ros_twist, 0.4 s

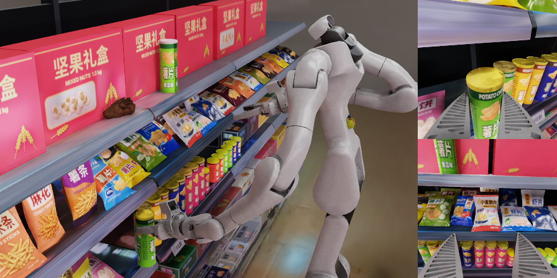R 363 -261 164, 94 -1 -34, 0 -100 3, 119. L 555 240 -155, 84 -39 -38, -42 -91 0, 68. Camera -270 1664 785, 35 -87 -34, -93 -38 0

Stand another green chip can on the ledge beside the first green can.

right_twist: {linear: {x: 0.000, y: 0.000, z: 0.000}, angular: {x: 0.00, y: 0.00, z: 0.00}}
right_gripper: {position: 0.119}
left_twist: {linear: {x: -0.107, y: 0.001, z: 0.032}, angular: {x: -0.01, y: -0.01, z: -0.08}}
left_gripper: {position: 0.063}
